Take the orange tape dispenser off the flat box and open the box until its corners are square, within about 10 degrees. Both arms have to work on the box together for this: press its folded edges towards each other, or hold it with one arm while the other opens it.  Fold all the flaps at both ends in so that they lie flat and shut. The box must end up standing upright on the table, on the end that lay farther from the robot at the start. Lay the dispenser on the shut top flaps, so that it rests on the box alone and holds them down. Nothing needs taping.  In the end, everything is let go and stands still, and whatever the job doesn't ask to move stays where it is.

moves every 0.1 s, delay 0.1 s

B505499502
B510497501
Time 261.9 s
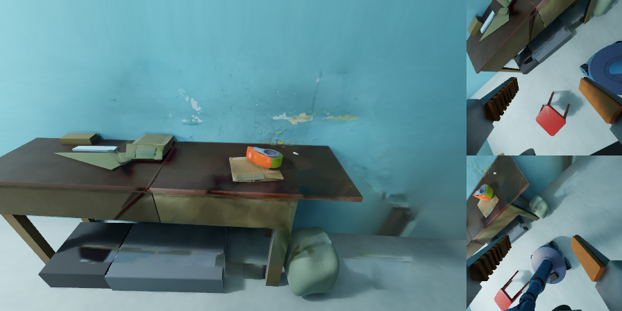C532 R622548284499588548576532443068 L377549283498589546577531444068 E500532

B514496500
B517495500
B518495500
B518495500
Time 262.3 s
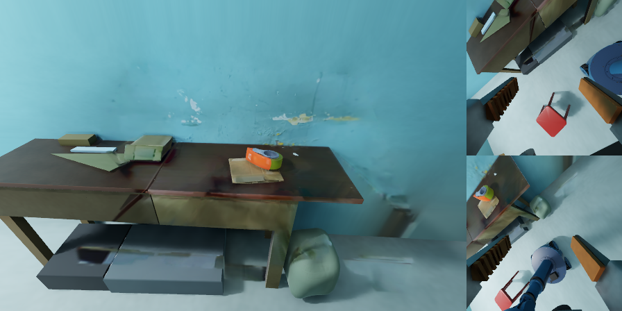C533 R624542284499588548576532443068 L379544283498589546577531444068 E500532

B518495500
B518495500
B518495500
B518495500
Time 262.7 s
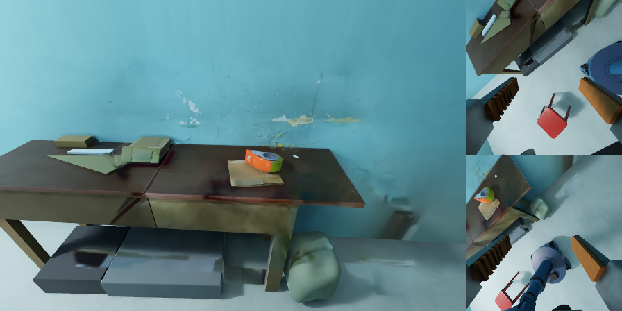C533 R623546285498588548577532444068 L378547280497589546578531445068 E500532

B518495500
B518495500
B518495500
B518495500
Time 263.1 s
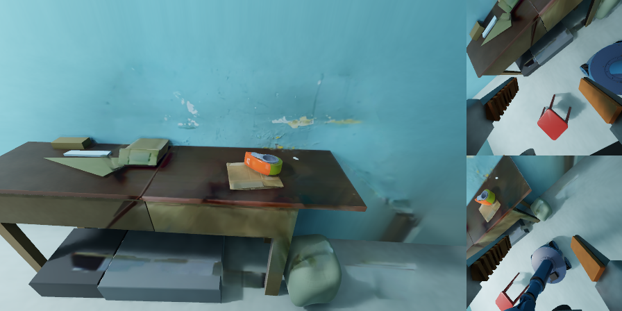C532 R622546284499588548576532443068 L377547283498589546577531444068 E500532

B518495500
B518495500
B518494500
B519494500
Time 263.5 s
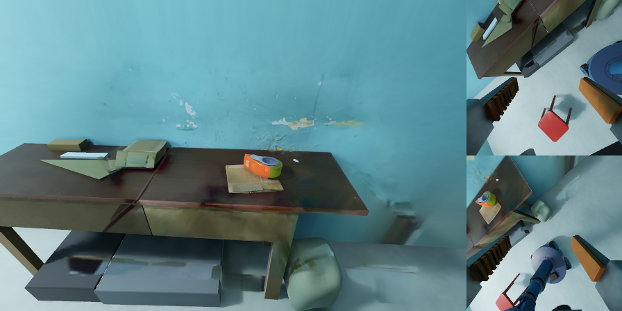C532 R623545285499588548576532443068 L378547284498589546577531444068 E500532

B519494500
B519495500
B518495500
B518495500
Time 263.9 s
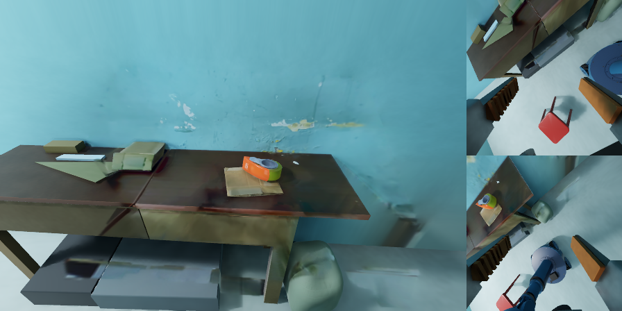C533 R623548285499588548575532443068 L378549285498589546577531444068 E500532

B518495500
B518495500
B518495500
B518495500
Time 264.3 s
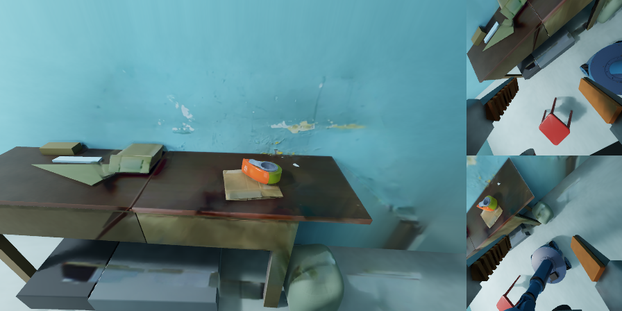C532 R624550284499588548576532443068 L379552283498589546577531444068 E500532

B518495500
B518495500
B518495500
B518495500
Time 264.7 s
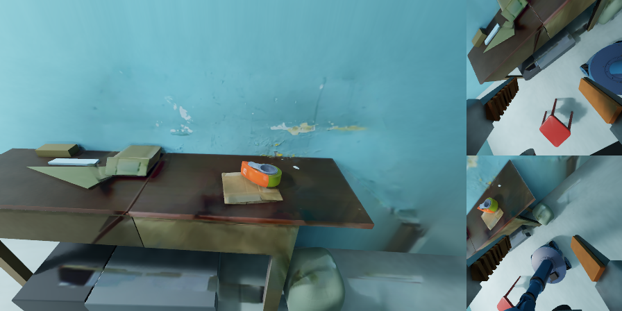C532 R624548283499588548575532442068 L379549284498589546577531444068 E500532

B518495500
B518495500
B518494500
B518494500
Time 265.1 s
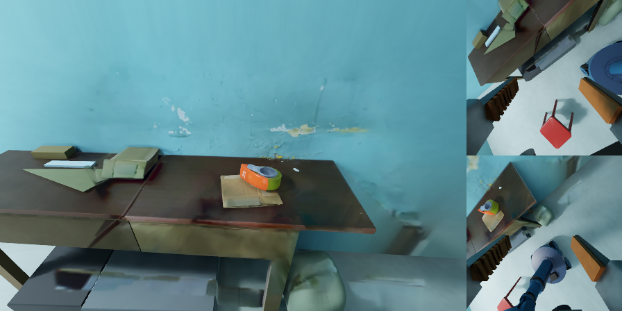C532 R622545287499588548576532444068 L377547283497589546578531445068 E500532

B518494500
B518495500
B518495500
B518495500
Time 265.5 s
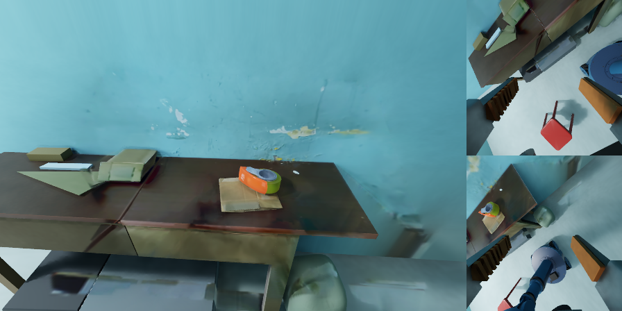C532 R623546285499588548576532443068 L378547283498589546577531444068 E500532

B518495500
B518495500
B518495500
B518495500
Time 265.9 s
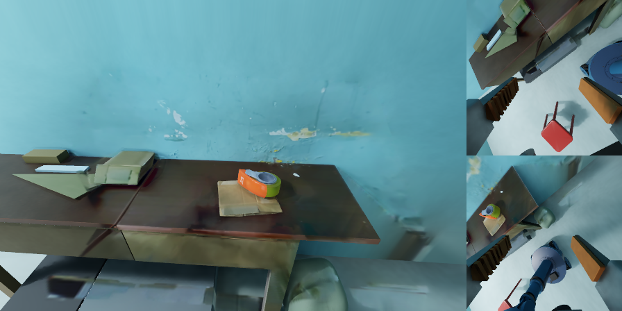C532 R622547285499588548575532442068 L377549286498589546577531444068 E500532

B518495500
B518495500
B518495500
B518495500
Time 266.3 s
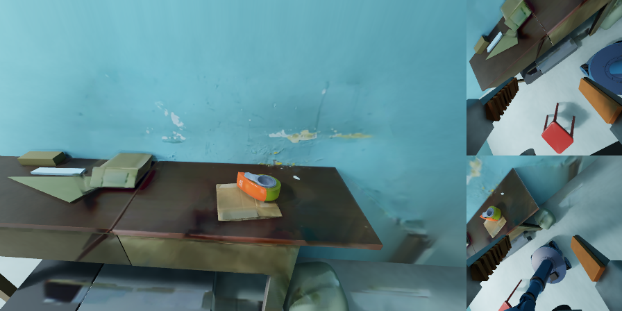C531 R622546288498588548577532445068 L377547281497589546578531446068 E500532

B518495500
B519495500
B519495500
B519494500
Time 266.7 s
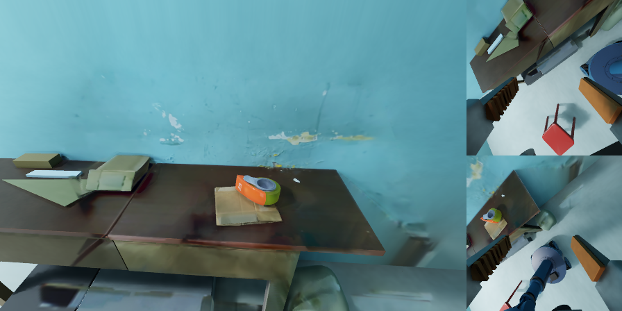C532 R623547284499588548575532443068 L378549283498589546577531444068 E500532

B518494500
B518494500
B518495500
B518495500
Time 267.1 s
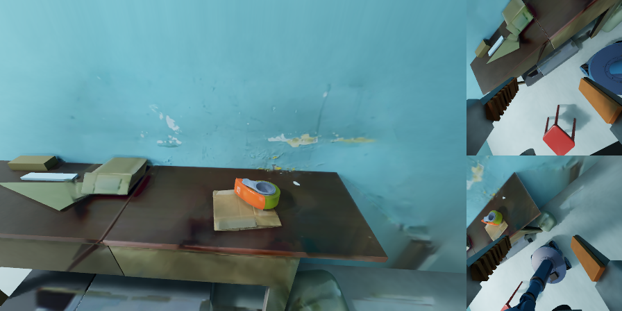C532 R626545284499588548576532443068 L381546282498589546577531445068 E500532

B518495500
B518495500
B518495500
B518495500
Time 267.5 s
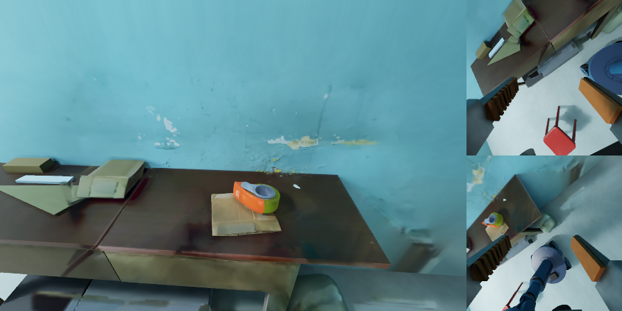C532 R623547285499588548576532444068 L378548281497589546577531445068 E500532

B518495500
B518495500
B518495500
B518495500
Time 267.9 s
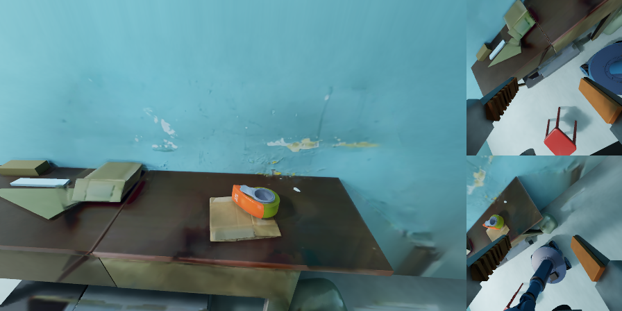C532 R623546283500588548575532442068 L378547284498589546576531443068 E500532

B518495500
B518495500
B518494500
B518494500
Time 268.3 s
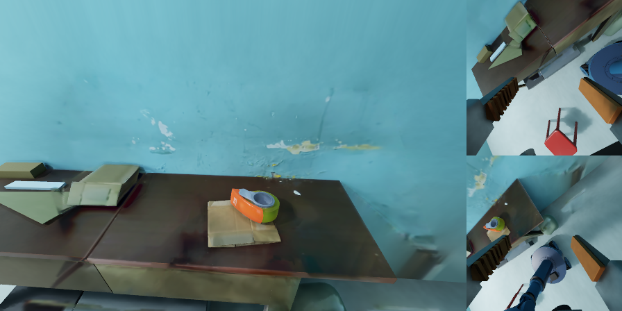C532 R622545284499588548576532443068 L377547283498589546577531444068 E500532

B518494500
B518495500
B518495500
B518495500
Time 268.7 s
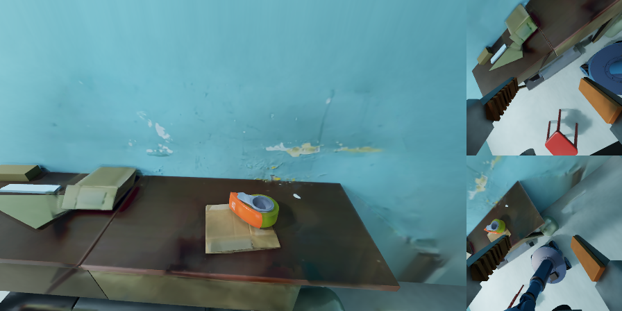C532 R623545286499588548576532443068 L378547284497589546577531445068 E500532

B518495500
B519495500
B519495500
B519495500
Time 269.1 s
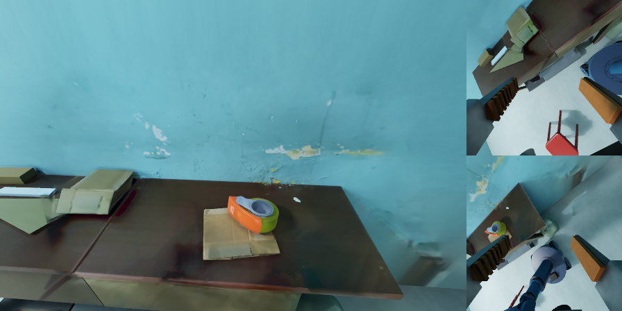C532 R625546289499588548576532443068 L380547288498589546577531444068 E500532

B518495500
B518495500
B518495500
B518495500
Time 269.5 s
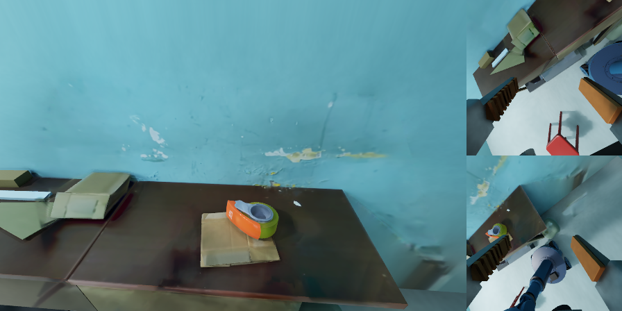C531 R622546286499588548576532443068 L377548285498589546577531444068 E500532

B518495500
B518495500
B518494500
B518494500
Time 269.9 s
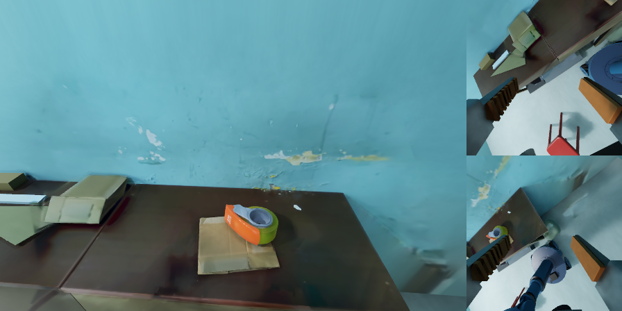C533 R625552282500588548575532442068 L380553285498589546576531443068 E500532

B518494500
B518495500
B518495500
B518495500
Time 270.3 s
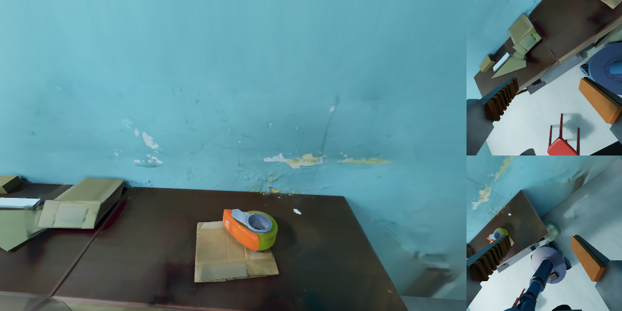C533 R622551285500588548575532442068 L377553287498589546576531443068 E500532

B518495500
B518495500
B514496500
B509497500
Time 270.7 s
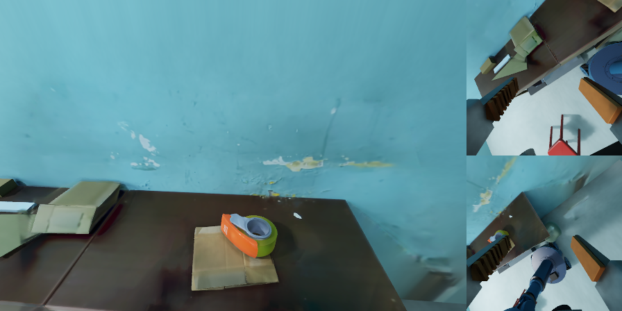C532 R622545284499588548576532443068 L377546283498589546577531444068 E500532

hold
hold
hold
E500625
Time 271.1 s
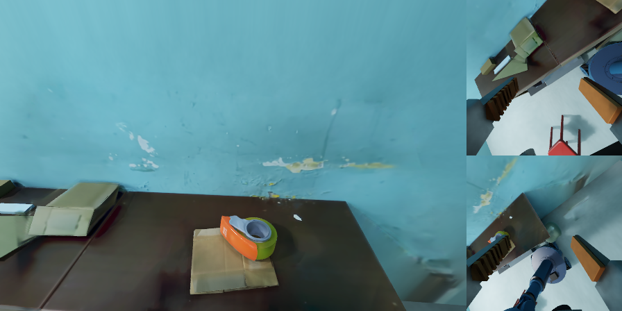C532 R622546285499588548576532443068 L377548283498589546577531444068 E500535

E500625
E500580
E500521
hold
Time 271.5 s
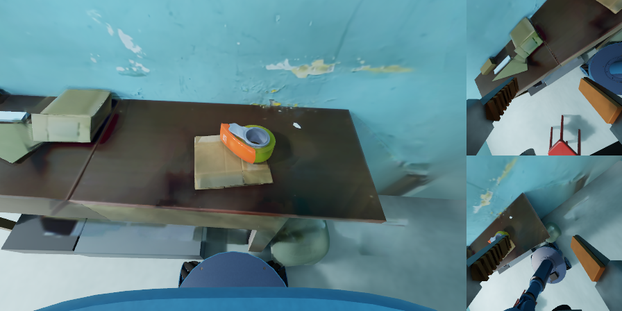C557 R622539284499588548576532443068 L377541282498589546577531444068 E500557

hold
R499499501
R498498504500502501500
R495497509499505502500
R492495513498507503500
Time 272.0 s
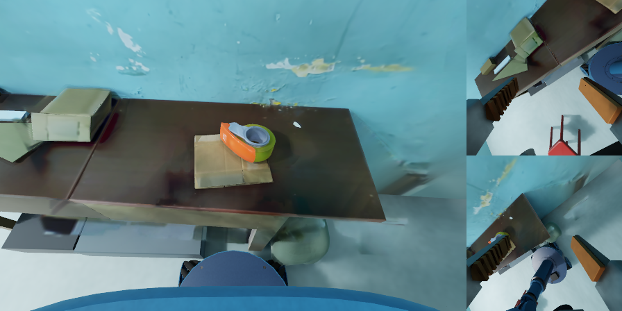C557 R621539285499588547574532441068 L377541282498589546577531444068 E500557

R490494517498509504500
R487494521498511505500
R483494525498513506500
R479496529497514506500
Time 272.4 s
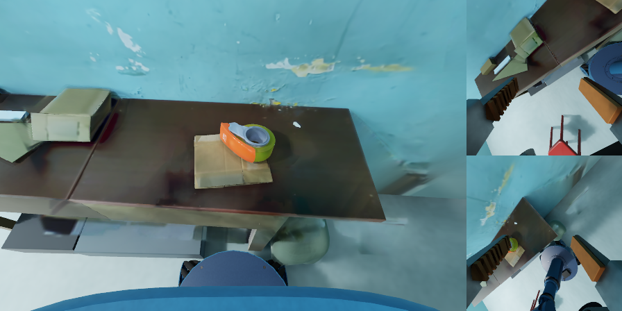C557 R616536293500589545561535429068 L377541282498589546577531444068 E500557

R475499533497515506500
R470502537497516506500
R467505539497517507500
R462510541496517508500
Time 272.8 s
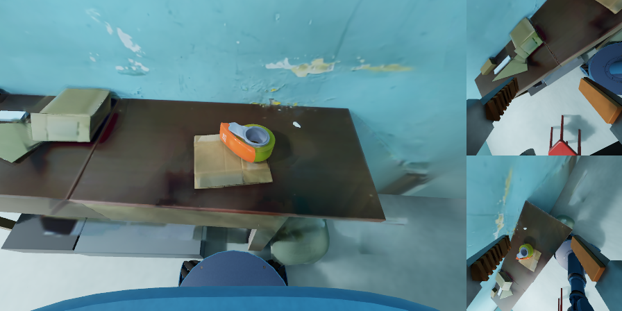C557 R605536308501591541537537415068 L377541282498589546577531444068 E500557

R458516541496517507500
R454521541496518507500
R450527540496518508500
R446532537496518507500
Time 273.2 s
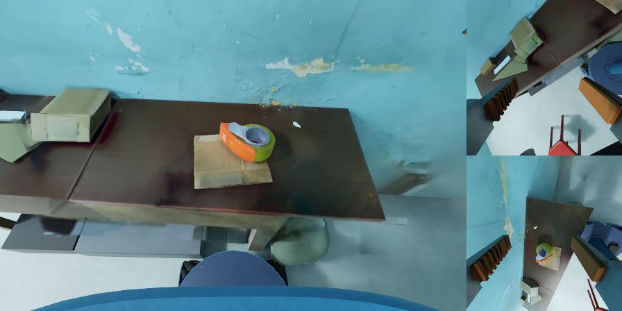C557 R586543325501594535506535406068 L377541281498589546577531444068 E500557

R444537532496517507500
R442542528496517508500
R441546524495517508500
R440548517495516507500
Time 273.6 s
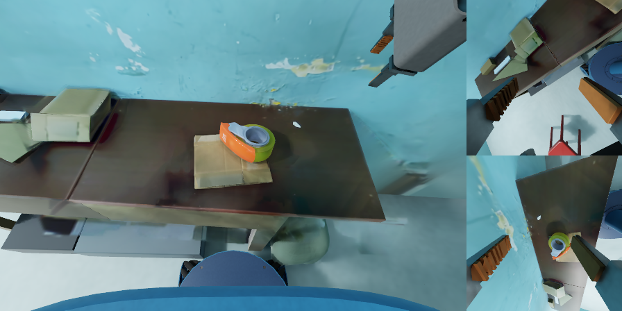C557 R562559339498596529475528407068 L377541281498589546577531445068 E500557

R440550511495515507500
R442548506495514507500
R443547500495514507500
R448544495495513507500
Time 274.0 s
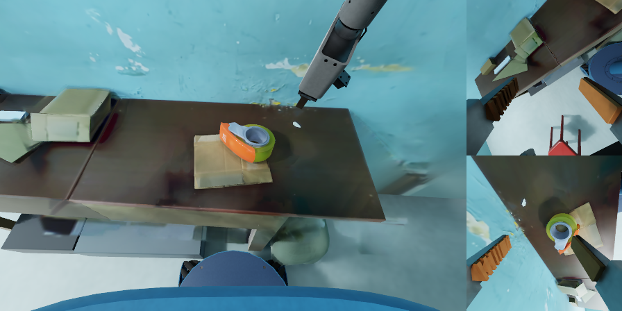C557 R537580344494597523450517415068 L377541281497589546577531445068 E500557

R452541492495511506500
R456537490495510505500
R460533488496509505500
R467526488496507504500
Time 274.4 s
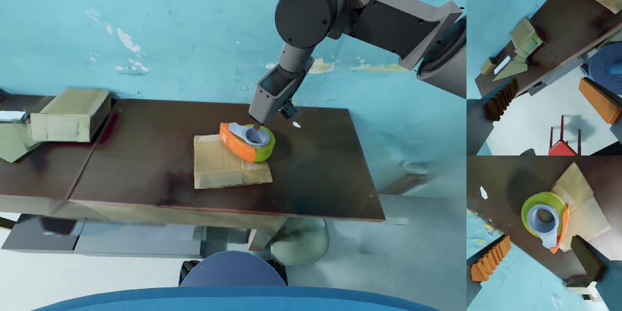C557 R517597340489598518434506425068 L377541281497589546577531445068 E500557

R474521490497506503500
R482515492498505502500
R490508495
R496502498
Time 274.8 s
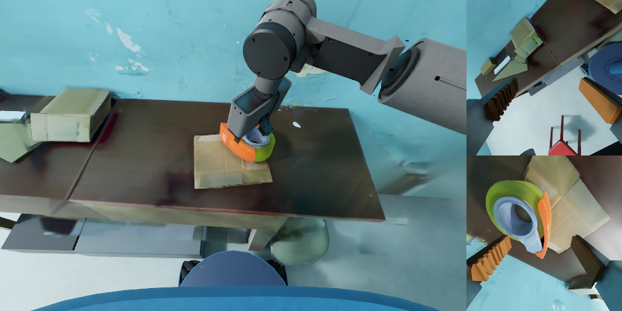C557 R507605336486598515428500431068 L377541281497589546577531445068 E500557

hold
hold
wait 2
R501506501
R501512502500499500500
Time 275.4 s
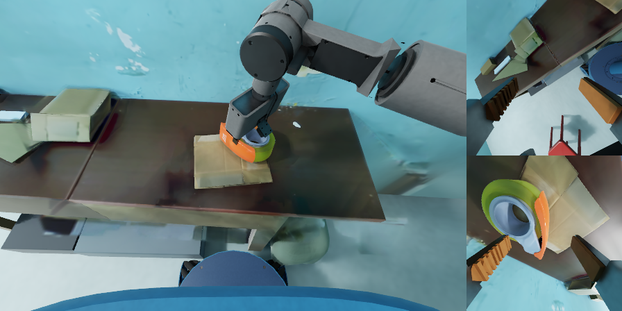C557 R506605336486598515428500431068 L377541281497589546577531445068 E500557

R501514502500498500500
R501514502
R501511501499499500500
R501511501499498500500
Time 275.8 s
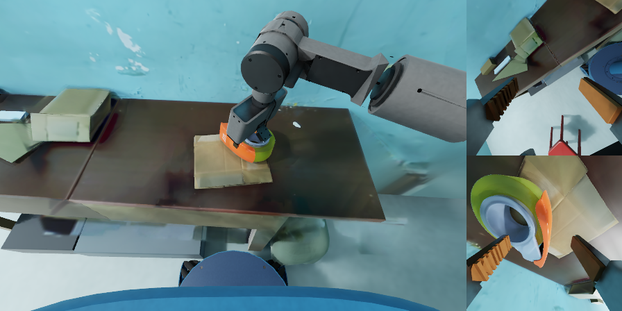C557 R507611337486598514429500430068 L377541281497589546577531445068 E500557

R500512501
R500512501
R501511501500499500500
R501509501
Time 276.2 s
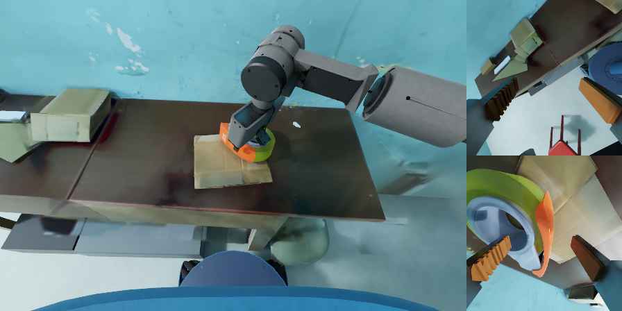C557 R507616337485598514430500428068 L377541281497589546577531445068 E500557

R500508501
R500509500
R500508500
R500507500
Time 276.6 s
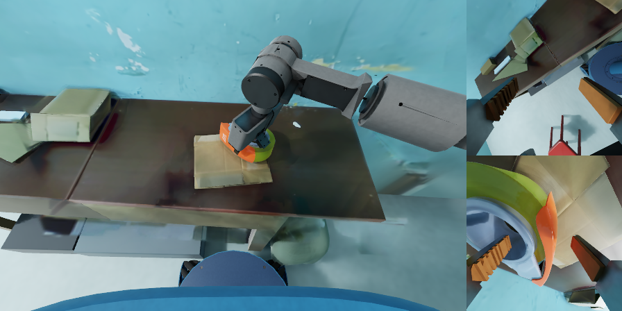C557 R507620338485598513431500428068 L377541281497589546577531445068 E500557

R500506500
R500505500
R500504500
R500504500
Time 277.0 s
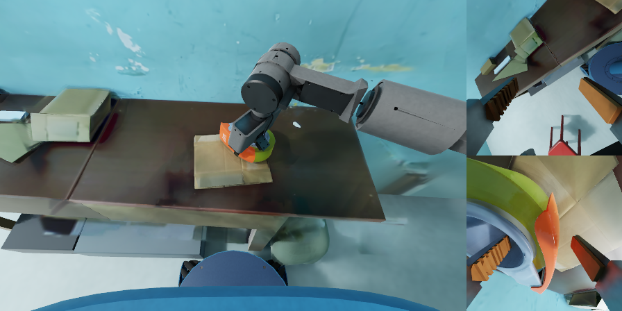C557 R507622338485598513431500428068 L377541281497589546577531445068 E500557

R500504500
R500504500
R500504500
R500503500
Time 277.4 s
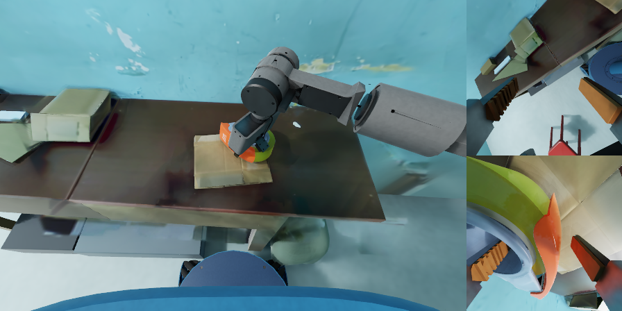C557 R507624338485598513431500428068 L377541281497589546577531445068 E500557

R500502500
R500502500
R500503500
R500503499
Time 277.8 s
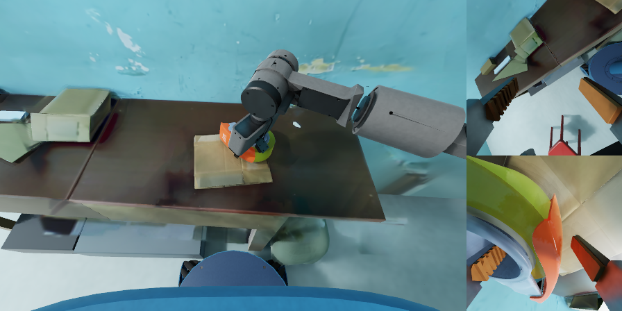C557 R507625338485598513431500428068 L377541281497589546577531445068 E500557

R500502500
R500502500
R500502500
R500502500
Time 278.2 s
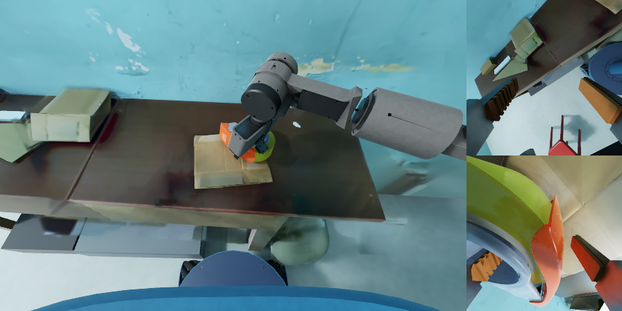C557 R507626338485598513431500428068 L377541281497589546577531445068 E500557

R500503500
R500503500
hold
R500501500500499500460
